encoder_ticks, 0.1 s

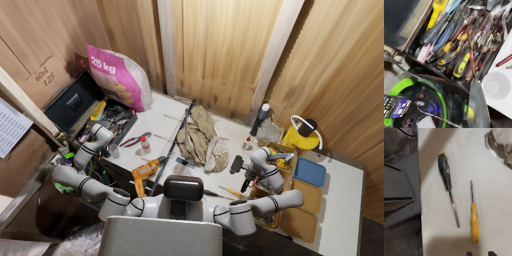R joints 24 72 -94 -106 -101 -115 148, 209 -317 134, -16 5 -99, 91 -37 -17, 27. L joints -28 -59 91 99 120 111 -212, 319 467 212, 14 33 -93, 19 -93 -30, 33. Camera -180 -49 1373, 51 3 -86, 8 -100 2
2318,2866,982,847,897,739,3730,27,1730,1380,3082,3172,3411,3310,-369,33

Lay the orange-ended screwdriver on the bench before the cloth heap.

2318,2866,982,847,897,739,3730,27,1672,1394,3087,3220,3362,3319,-301,0
